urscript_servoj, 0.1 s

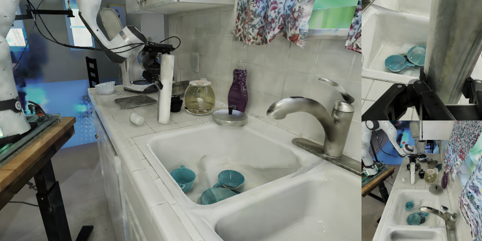R joints 45 26 -25 -116 -68 122 -53, 634 49 158, 44 -77 -46, -83 -54 11, 44. Camera 675 -878 367, 2 93 -36, 100 -2 0
servoj([0.7860, 0.4518, -0.4279, -2.0256, -1.1940, 2.1355, -0.9291])
rq_move(126)

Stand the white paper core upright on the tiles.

servoj([0.7916, 0.4949, -0.4321, -1.9863, -1.2322, 2.1297, -0.8522])
rq_move(242)
